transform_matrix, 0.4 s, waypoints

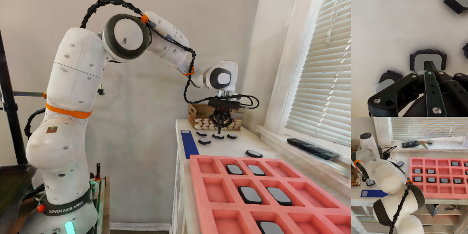R 648 73 37, 1 0 -100, -66 75 -1, 1. Camera 150 -474 286, 39 89 -26, 92 -38 7
matrix: -0.749 -0.663 0.012 0.648 -0.663 0.749 -0.003 0.073 -0.007 -0.010 -1.000 0.037; gripper: 0.001

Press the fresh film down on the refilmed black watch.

matrix: -0.749 -0.663 -0.005 0.647 -0.663 0.749 -0.005 0.074 0.007 0.000 -1.000 0.023; gripper: 0.000
